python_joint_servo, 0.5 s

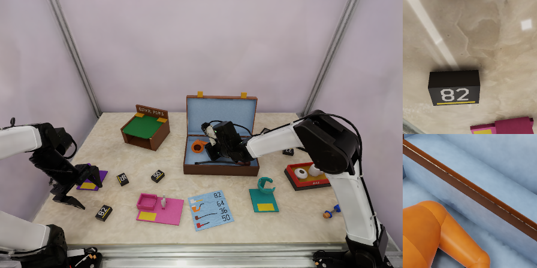R joints 44 128 79 11 14 -2, 439 -22 48, 72 37 -58, 55 -82 17, 26. L joints 10 77 48 -69 22 -60, 176 366 88, -8 -39 -92, 95 -31 5, 73. Camera -172 28 638, 76 -1 -65, -1 -100 1
right.servo_j([0.763, 2.234, 1.386, 0.199, 0.246, -0.034])
right.gripper.move(0.026)
left.servo_j([0.177, 1.350, 0.829, -1.205, 0.382, -1.050])
left.gripper.move(0.073)

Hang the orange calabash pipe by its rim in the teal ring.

right.servo_j([0.760, 2.253, 1.385, 0.223, 0.262, -0.046])
left.servo_j([0.186, 1.350, 0.825, -1.231, 0.348, -1.065])
left.gripper.move(0.074)
